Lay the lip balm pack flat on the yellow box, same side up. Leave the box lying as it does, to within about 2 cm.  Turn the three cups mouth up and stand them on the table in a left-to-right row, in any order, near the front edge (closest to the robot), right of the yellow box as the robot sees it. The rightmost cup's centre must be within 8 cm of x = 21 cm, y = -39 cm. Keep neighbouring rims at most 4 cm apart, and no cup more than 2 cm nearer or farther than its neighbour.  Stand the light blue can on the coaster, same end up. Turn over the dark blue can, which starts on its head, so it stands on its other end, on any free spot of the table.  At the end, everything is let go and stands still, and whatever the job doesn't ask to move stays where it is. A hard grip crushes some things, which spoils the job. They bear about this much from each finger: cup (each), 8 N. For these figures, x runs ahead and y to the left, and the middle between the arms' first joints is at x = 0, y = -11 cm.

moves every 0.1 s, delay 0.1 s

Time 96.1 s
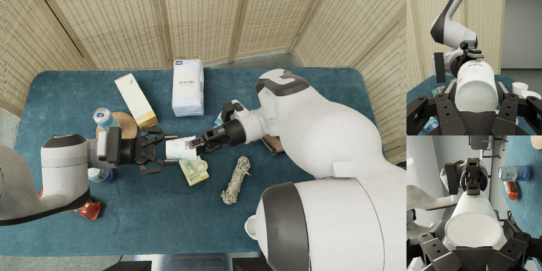C570 R490663298408500460500600500085e544571250 L485663300600500506506500400058e424560233

R497499498
hold
R500499499500500500485
R500499499500500500485
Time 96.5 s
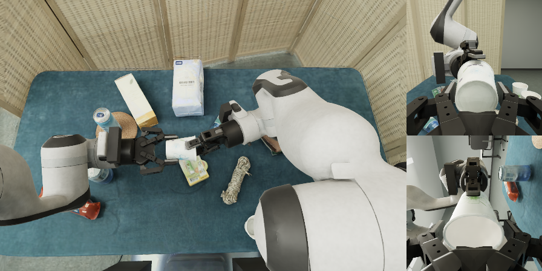C570 R490663297408500460500600500082e544570250 L485663300600500506506500400058e424560233

R500499499500500500488
hold
hold
hold
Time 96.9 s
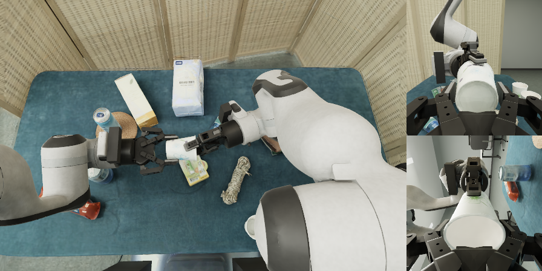C570 R490663297408500460500600499070e544570250 L485663300600500506506500400058e424560233

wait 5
L500500500500500500518
L500500500500500500518
L500500500500500500515
L501500500500500500507
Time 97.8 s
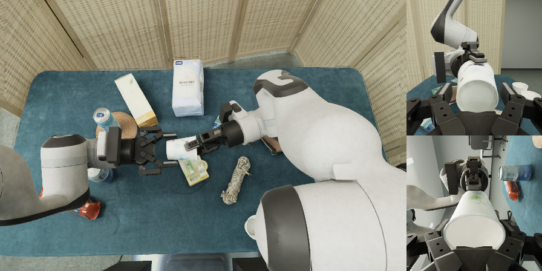C570 R490663297408500460500600499070e544570250 L485663300600500507507500400076e424560233

R504500501 L488500499
R509500501 L474500499
R513504490503497493500 L463500498
R514509479506495486500 L464500498
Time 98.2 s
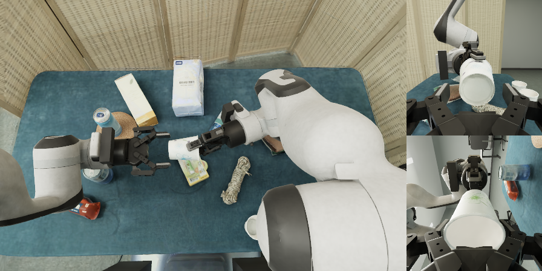C570 R493664296409503459503600500070e545568247 L476663299600501507507500400076e422561233

R511509472507494482500 L479501499
R510508472506495483500 L490501500
R513511474506495483500 L496500500
R514511475506495483500 L494500499
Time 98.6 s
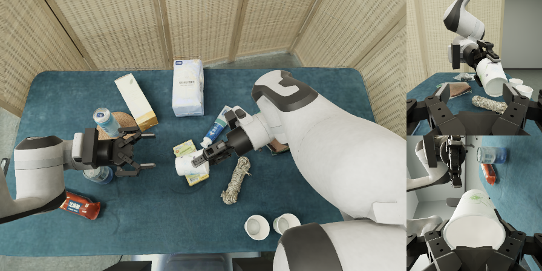C570 R499668285417530453528595512070e547560235 L470663299600500507507500400076e419561233

R513510474507495483500 L492500499
R512509474507495483500 L492500499
R513511473506495483500 L493501500
R513510474506495483500 L493501500
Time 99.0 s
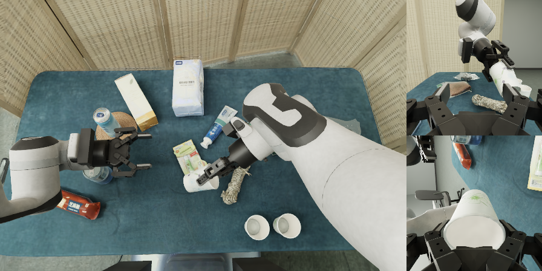C570 R505672275432554451549584524070e552553221 L467663299600501507507500400076e418561233

R514510475506495483500 L492501500
R513510475507495483500 L492500500
R513510475507495483500 L492500500
R513511475507495483500 L493501499
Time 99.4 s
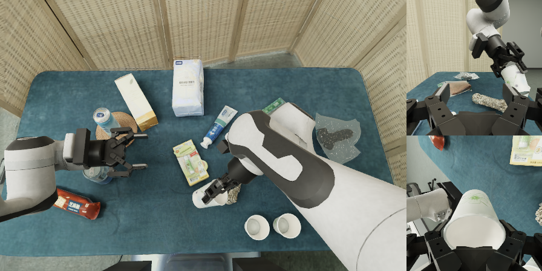C570 R511676264451573453565567536070e559550207 L464663299600501507507500400076e417561233

R514512475506495483500 L493501499
R513512475506496483500 L493501500
R513513476507495483500 L495500500
R514513477507495482500 L498501500
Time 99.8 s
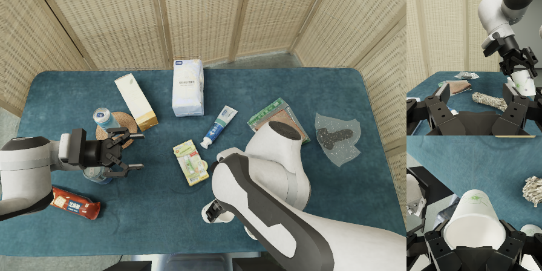C570 R516681254475587457576545547070e564549195 L462663298600501507507500400076e416562233

R514515478507495482500e497501477
R513517480507495483500e493501482
R510521484507495483500
R507525489507495483500
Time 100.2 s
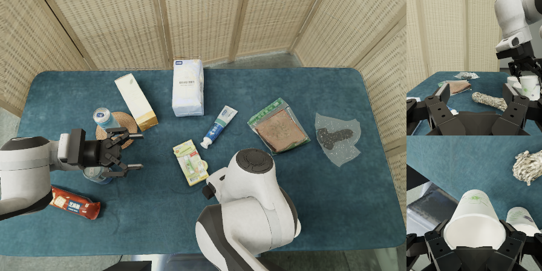C570 R522688245501594465580520557070e562549190 L462663298600500507507500400076e416562233

R503527496506496485500
R500526501505496487500
R500519503503497491500
R499514503502499495500
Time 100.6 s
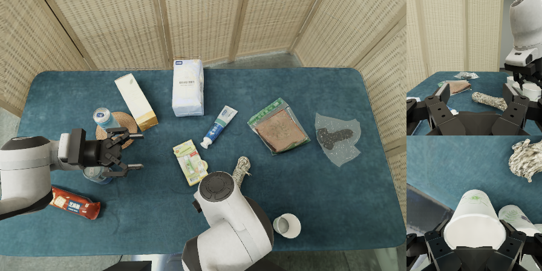C570 R523698244521594473578501563070e555549196 L462663298600500507507500400076e416562233

R500512502
R500512501
R500510500
R499508501
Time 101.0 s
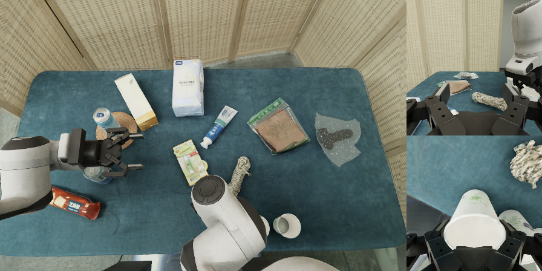C570 R523702244522594473578500562070e551549202 L462663298600500507507500400076e416562233

R500508501
R499509501
R499508501
R499505501
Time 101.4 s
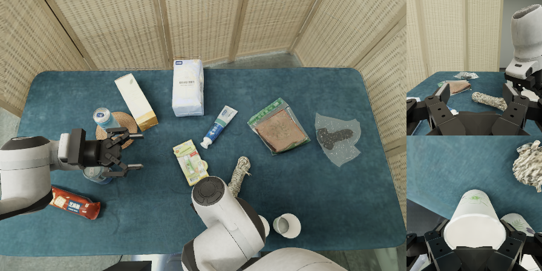C570 R523705244522594474578500562070e549550205 L462663298600500507507500400076e416562233

hold
hold
hold
hold
R499501501500500500510
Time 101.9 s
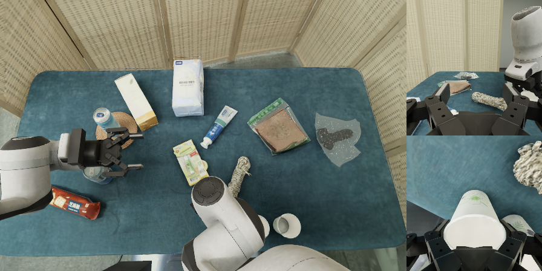C570 R523706244522594474578499562070e548550206 L462663298600500507507500400076e416562233

R500500500500500500510
R500499500500500500507
hold
R498477503
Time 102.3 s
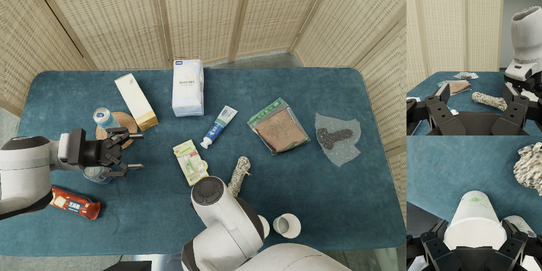C570 R523706245522594474578500562080e550550202 L462663298600500507507500400076e416562233

R496455506
R494443507
R494451504
R495460503
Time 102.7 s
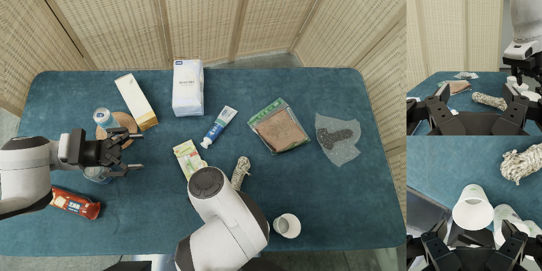C570 R521687248522594475578499562080e558549189 L462663298600500507507500400076e416562233

R494457505
R496472502
R498491498
R500507497
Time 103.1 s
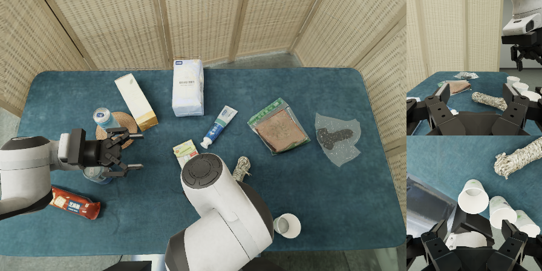C570 R520675249522594474578499562080e563551181 L462663298600500507507500400076e416562233

R499503499
R498499500
hold
hold
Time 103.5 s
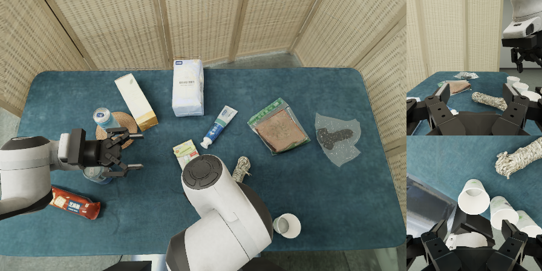C570 R520676249522594474578499562080e562550182 L462663298600500507507500400076e416562233

hold
hold
hold
hold
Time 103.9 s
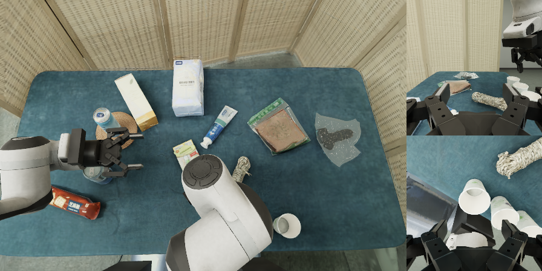C570 R520676249522594474578499562080e563550182 L462663298600500507507500400076e416562233

hold
hold
hold
hold
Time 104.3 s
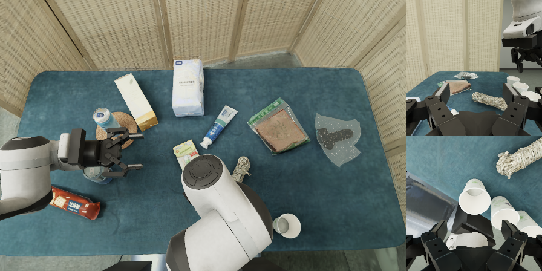C570 R520676249522594474578499562080e563550182 L462663298600500507507500400076e416562233

hold
hold
hold
hold
